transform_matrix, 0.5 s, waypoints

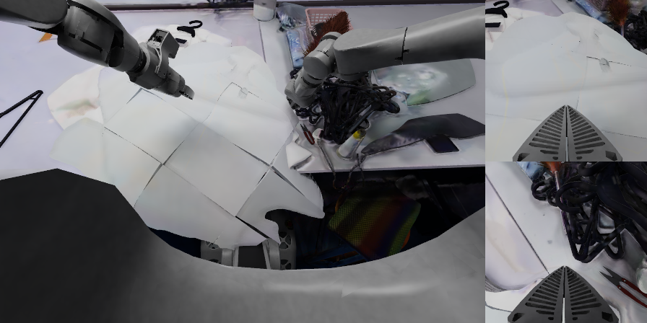R 487 -167 73, 43 1 -90, -57 -77 -28, 0. L 402 201 203, 49 -23 -84, -41 -91 0, 0. Base. Head 0 60. Camera -110 26 653, 50 1 -87, 0 -100 -1
right matrix: 0.700 -0.571 0.429 0.487 -0.635 -0.772 0.009 -0.167 0.326 -0.279 -0.903 0.073; gripper: 0.000
left matrix: 0.764 -0.414 0.495 0.402 -0.346 -0.910 -0.227 0.201 0.544 0.002 -0.839 0.203; gripper: 0.000
base: 0.000 0.000 0.000
head: 0.000 1.043

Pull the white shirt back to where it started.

right matrix: 0.706 -0.570 0.420 0.475 -0.633 -0.774 0.013 -0.165 0.318 -0.276 -0.907 0.073
left matrix: 0.762 -0.413 0.499 0.402 -0.344 -0.911 -0.228 0.201 0.549 0.002 -0.836 0.203
head: 0.000 1.035
